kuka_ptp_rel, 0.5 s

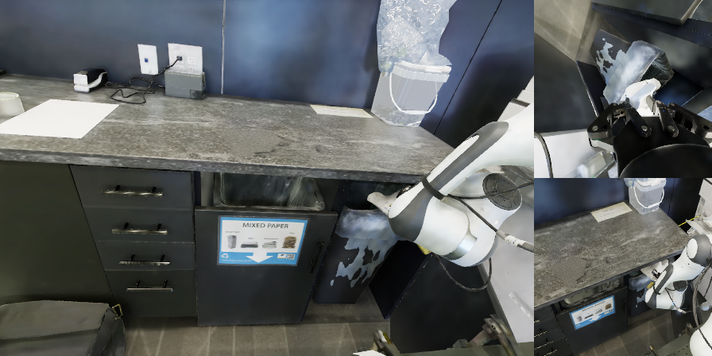R joints -29 49 17 -136 9 230 30, 574 -135 -113, 68 -16 -72, 67 52 52, 43. Camera 11 394 344, 83 -14 -54, -9 -99 12

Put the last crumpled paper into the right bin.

PTP_REL {A1 -1.70, A2 10.53, A3 -1.42, A4 14.04, A5 -12.61, A6 1.81, A7 0.13}
GRIP(4.3)
